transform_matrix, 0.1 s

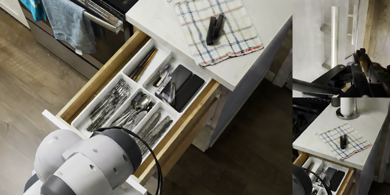R 349 200 -153, 50 -38 -78, -58 52 -63, 13. Camera -57 0 1296, 43 -4 -90, -9 -100 0
matrix: -0.643 -0.578 0.502 0.349 -0.764 0.523 -0.377 0.200 -0.045 -0.626 -0.778 -0.153; gripper: 0.013

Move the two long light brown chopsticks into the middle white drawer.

matrix: -0.641 -0.558 0.527 0.352 -0.765 0.526 -0.373 0.201 -0.069 -0.642 -0.764 -0.154; gripper: 0.000
